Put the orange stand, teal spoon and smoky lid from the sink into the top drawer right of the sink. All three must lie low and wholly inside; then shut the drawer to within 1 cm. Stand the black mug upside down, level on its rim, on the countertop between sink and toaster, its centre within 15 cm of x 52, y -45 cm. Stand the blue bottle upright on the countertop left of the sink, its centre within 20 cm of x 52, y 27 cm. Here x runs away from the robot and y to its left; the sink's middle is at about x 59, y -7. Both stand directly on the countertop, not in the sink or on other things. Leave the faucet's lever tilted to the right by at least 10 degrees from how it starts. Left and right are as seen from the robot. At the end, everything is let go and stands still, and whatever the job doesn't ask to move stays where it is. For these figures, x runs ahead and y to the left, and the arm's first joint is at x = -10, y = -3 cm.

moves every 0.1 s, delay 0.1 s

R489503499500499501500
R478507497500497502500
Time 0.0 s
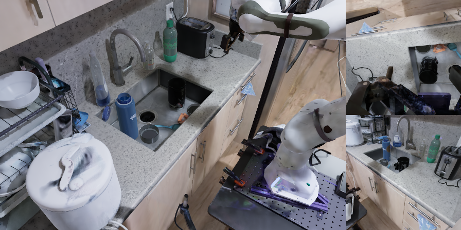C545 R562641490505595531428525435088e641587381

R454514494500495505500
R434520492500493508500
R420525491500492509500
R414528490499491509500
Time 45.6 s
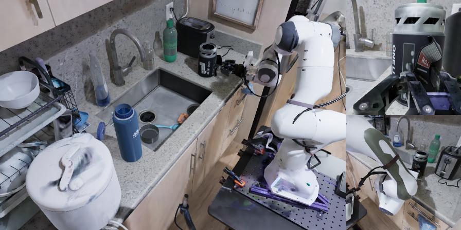C545 R561710565408495539539499592029e623616468

R501499508501501506490
R501499508501501505490
R501499508502501505490
R501499508502501505490
R501499508502500505490
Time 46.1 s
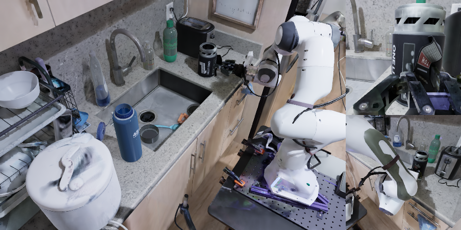C545 R561710566408494539539500592029e623616469

R501499506502500504490
R501499504
R500499502
hold
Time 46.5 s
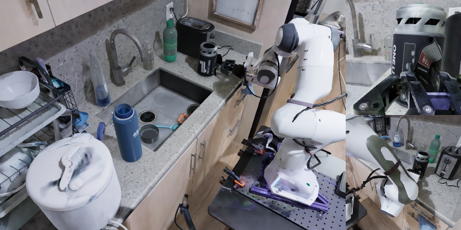C545 R562710567409489539539501592029e625619470

hold
hold
hold
R500500500500500499529
R500500500500500499529
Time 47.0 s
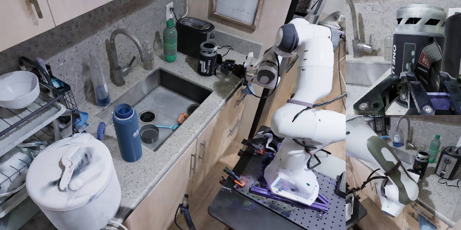C545 R562710567409489539539500592029e625620471

R500500500500500499529
R500499500500500499521
R511499495500500499511
R521499491
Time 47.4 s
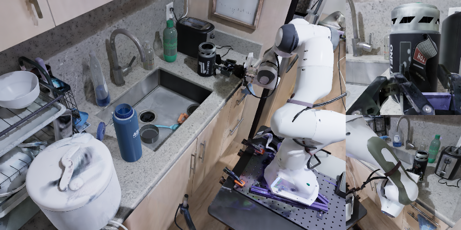C545 R562711567409490539540500592056e625620471

R539501483501500498500
R553502474502499498500
R564501468510499490488
R569500466517498483488
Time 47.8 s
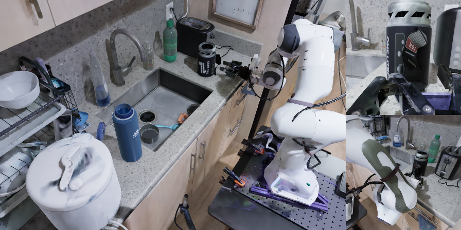C545 R572715566409493541541497591057e628619470

R567497467524498475491
R561493469528498471500
R556493471529498468500
R554496472530498466500
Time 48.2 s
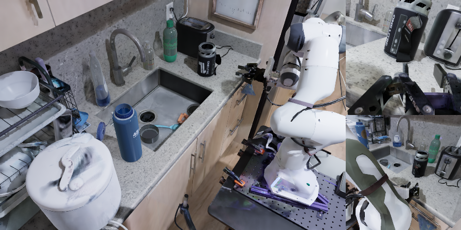C545 R594718560409506541536465586046e633616467

R551504475530498465500
R550510478530499464500
R545522485530499464500
R540531491529499465500
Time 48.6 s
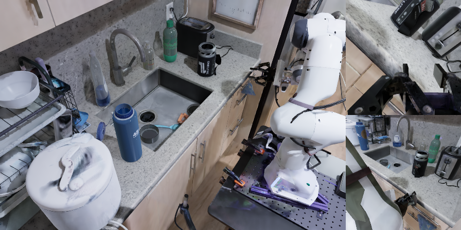C545 R612722557415525546517430569046e634610462

R534542500529498465500
R530550509530499465500
R519556519527499469500
R509560526523499472500
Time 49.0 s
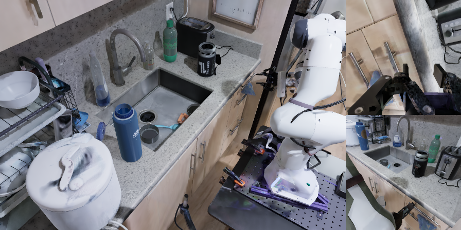C545 R623731558425537555491412547046e634610462

R491551532515499482500
R476542537508498489500
R470531536504498495500
R470523534502499497500
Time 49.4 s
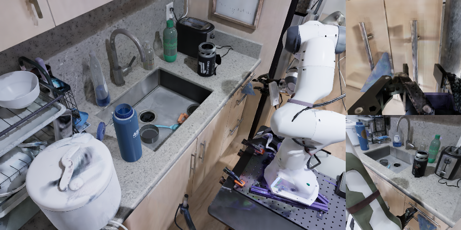C545 R624746565434542562472409531046e632619469

R477517528
R484513522
R492509515
R498505509
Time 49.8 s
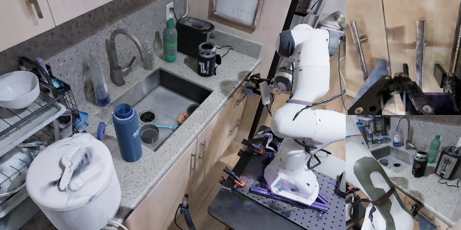C545 R614753573433542562469409529046e628626474

R501503505
R502501503
R501500503
R501500503
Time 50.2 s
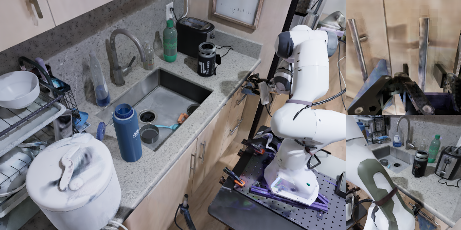C545 R614754574434542562469409528046e628627474

R501500502500501500460
R500500501500500500460
R500500501500500500460
R500500500500500500467
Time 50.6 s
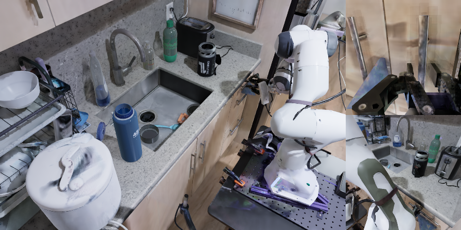C545 R614754575434542562469409528028e628627475

R500500500500500500477
R500500499500500501487
R500500499500500501487
R506500495500500501487
R513500490
R527500480
R542500469
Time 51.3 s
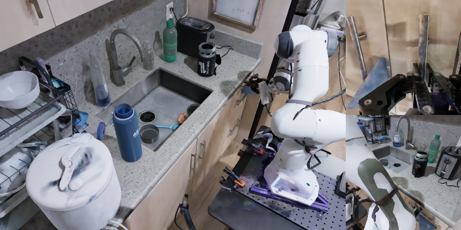C545 R614754575434542562469409528013e628627474

R558500457
R571500448
R577500444
R579500443
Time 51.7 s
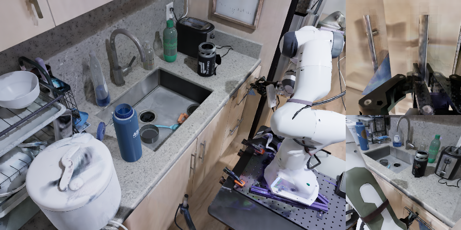C545 R625754567432540562470408527013e634627473

R577500444499502498490
R575500446499502498490
R573500448499502498490
R571500449498502498490
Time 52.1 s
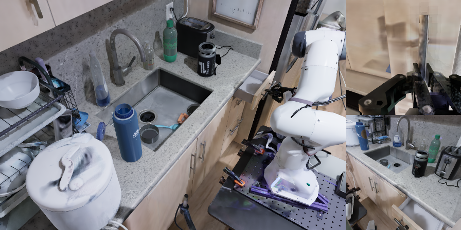C545 R644754554432540562470408527013e643625470

R571500449
R570500449
R566500452
R562500456
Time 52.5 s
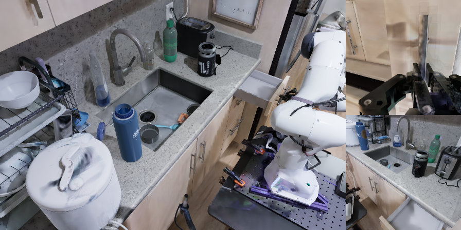C545 R662754541434542562469409528014e651625466

R550500464
R539500472
R524500483
R513500490
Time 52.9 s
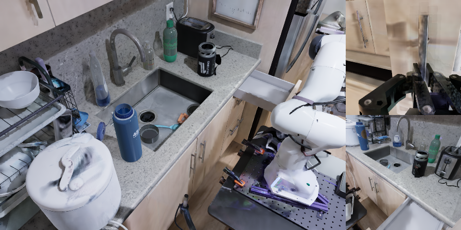C545 R676753531435543563469410529014e657626463

R507500495
R505500496
R505500496
R505500496
R505500496
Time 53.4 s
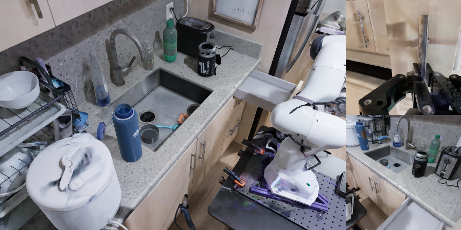C545 R677753530435542563469409529014e658626463

R505500497
R504500497
R503501498
hold
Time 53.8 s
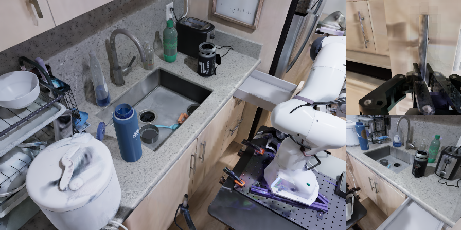C545 R678753529434542562469409528013e658627463

hold
hold
hold
R500500500500500500527
R500500500500500500527
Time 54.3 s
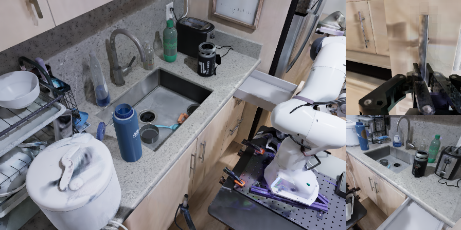C545 R679753529434542562469409528014e659627463

R500500500500500500526
R496499500500500500517
R501493493500499500507
R509487486
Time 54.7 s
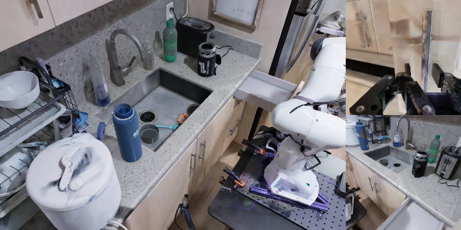C545 R681754528434543562469410529040e659628463

R515475481499499498500
R519463479497500496500
R511449487494499492500
R499440496492499489500
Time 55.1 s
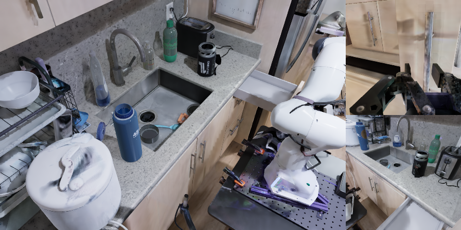C545 R687752524435547560466412532040e659625461

R486438502489499485500
R475439505488499483500
R463443504488498483493
R455447500488498483493
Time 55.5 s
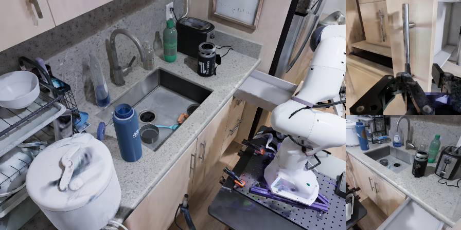C545 R690740525441561554454421540040e651614458

R438454497489497484495
R424460495489495484500
R408466493490494485500
R399471492491492485500
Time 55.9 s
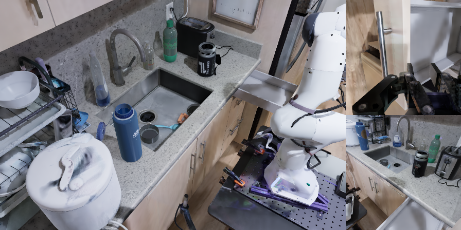C545 R680727530453578542439437548033e636599449

R395473491492492485500
R394475490492491486500
R396475489492491486500
R399476489492491486500
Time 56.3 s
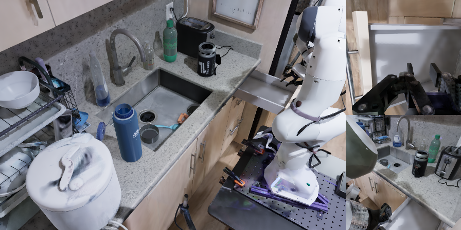C545 R649719533467590528423457548033e623588435

R402478489492491486500
R403480489492491486500
R405484489492491487500
R407488489492491488500
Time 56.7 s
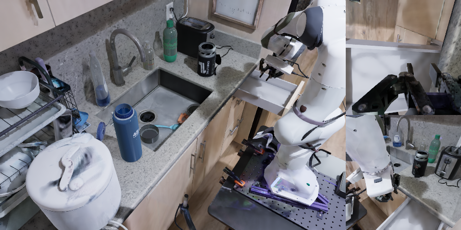C545 R620713535480597516414475544033e619585427

R408493490493492490500
R409497490492492490500
R410502490491492491500
R411508491491492492500
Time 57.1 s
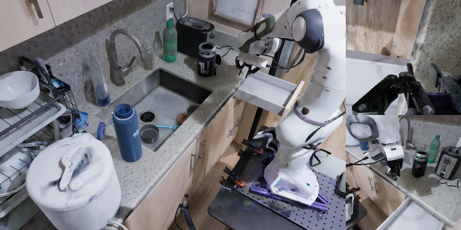C545 R591709534490599511408487538033e613585426

R412514492492493493500
R413519492493493493500
R414523491494493494500
R414525491494493495500
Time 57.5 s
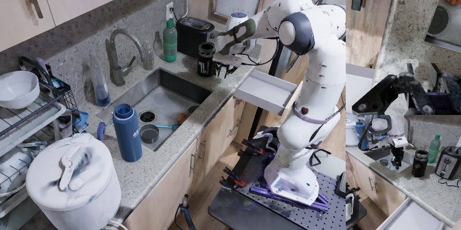C545 R563711533495600507406493532033e604588431

R414526491494493495500
R415527491495493495500
R424542493495494495500
R434556493496494496500
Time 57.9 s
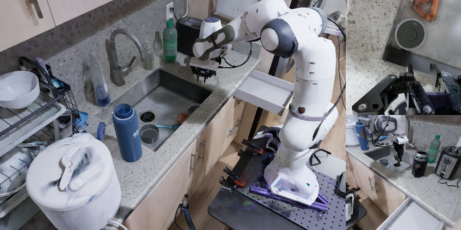C545 R536717531496600504404495527033e592595438

R459575495496496496500
R479587497497497497500
R492578500498498498500
R497564500
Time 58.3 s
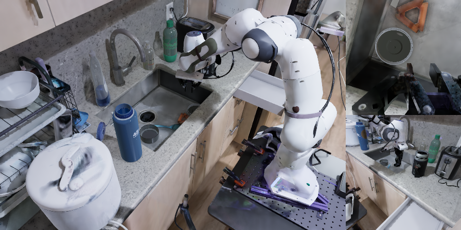C545 R523737530499600502403499523033e581605446

R497537499
R495516498
R495502496
R496497494
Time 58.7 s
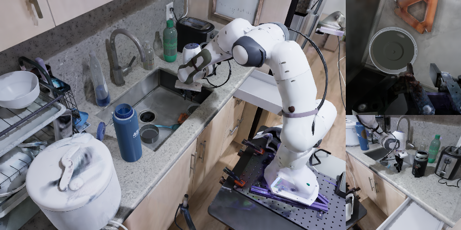C545 R523750531501600502403501523033e576613451

R497498493
R499499491
R500500491
R501500492
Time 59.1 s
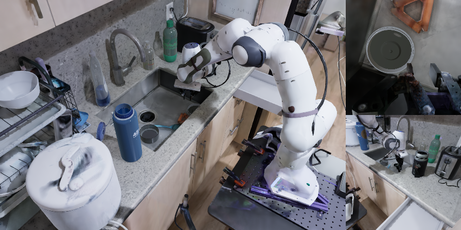C545 R522749531500600502403499523033e576613451

R503499493
R504499495
R504499496
R503498496
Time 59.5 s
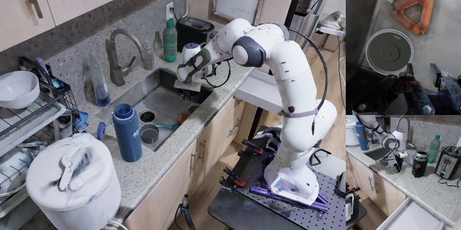C545 R521750530499600501403499522033e576613451

R502497497
R501497497
R500497498
R500498499
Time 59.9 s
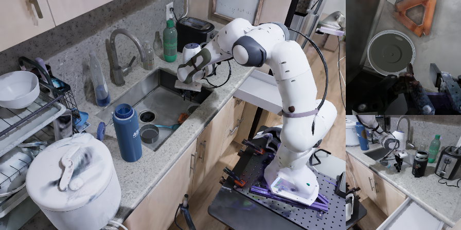C545 R522750530500600500402500522033e576613451

hold
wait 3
R500513501
R500525501
R500539502
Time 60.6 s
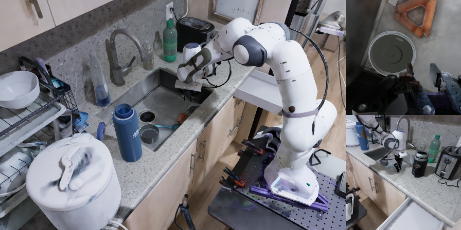C545 R522750529500600500402500522033e576613451

R499550504
R497549507
R495543510
R493534512503500501500
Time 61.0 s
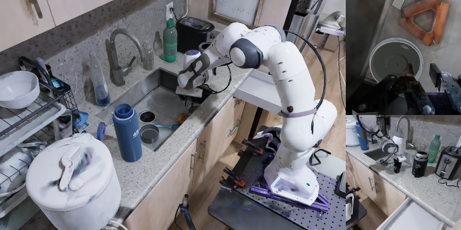C545 R524760526501600498403502522033e574617453

R491528514503500502500
R490520514503500502500
R490515514503500502500
R491511514503500502500
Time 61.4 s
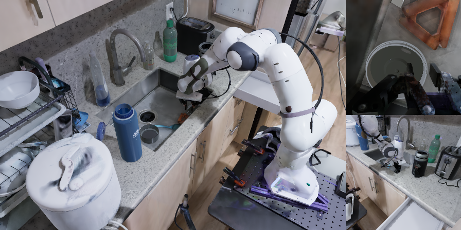C545 R525766526502600498403502522033e573621455

R491509513503500502500
R492509512503500502500
R492509512502500502500
R493509510502500501467
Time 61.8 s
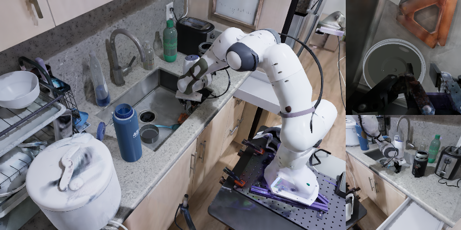C545 R524766527501600499403501523033e573622456

R495508507501500501467
R497505504501500501470
R499502502500500500480
R500501500500500500490
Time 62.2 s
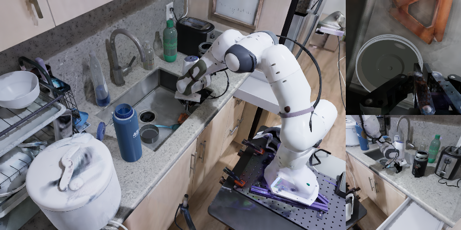C545 R522768530500600500403500523009e572624457

R501501498500500500493
R502501498500500500493
R502501498500500500493
R502501498
R502501498
R502501498
R502501498
R502501498
R502501498
R502501498
R501490497
R501479497
R500456497
R498432497
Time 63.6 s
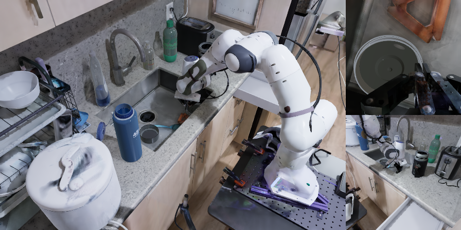C545 R522767530499600501403499523007e572623456

R497408495
R499393491
R504386487498499497493
R510387485498497496493
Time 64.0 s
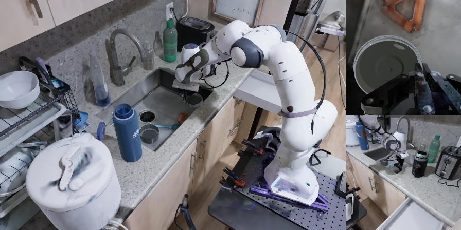C545 R517748533496600502403496522007e576614452

R538408480499488496493
R564429477499479495494
R589458473499470495494
R604477471499465496494
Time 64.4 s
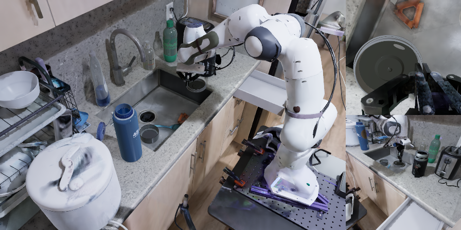C545 R520724532496600502401496513007e583602444

R608487473499464497494
R606489477501464498494
R602489487501466498494
R598488494502468499494
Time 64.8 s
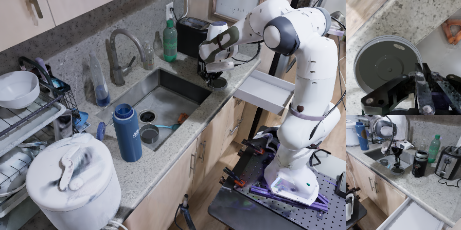C545 R553722528499600499403498474007e598593439

R594488505502471499494
R592489514502474499494
R587490523502477499494
R584492530501479500494
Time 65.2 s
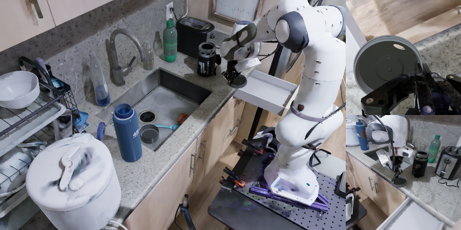C545 R582722532499600499415499448006e606590437

R580493536501481500494
R577494542501483500494
R576497546500483500494
R576499548499483499494
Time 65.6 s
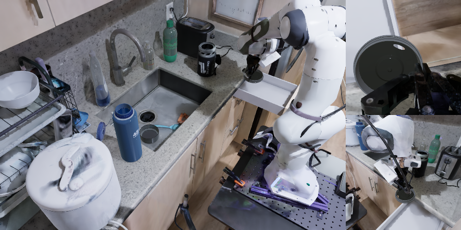C545 R608721542499600502427501432006e612591441

R572507547498484499494
R567515546497485499494
R545532538497489500494
R526547531497492500494
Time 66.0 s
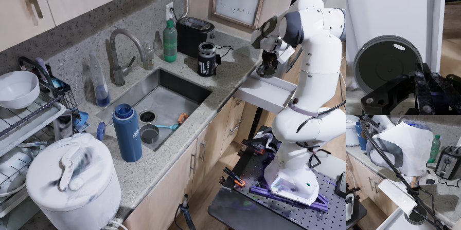C545 R628723552500600503437502422006e616596450

R505557522497495500494
R493562519498497500494
R489560518
R490556517
